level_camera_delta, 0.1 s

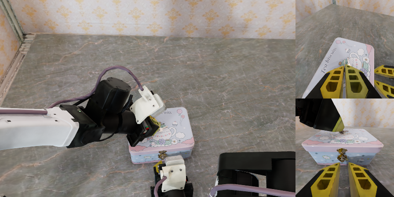R 36 658 296, -13 23 96, 99 0 14, 16. L 10 602 387, 73 60 33, 41 0 -91, 0. Camera 697, -1 78 62, 100 2 0

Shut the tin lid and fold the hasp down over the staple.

R500500500500500500501 L499514500498500502499
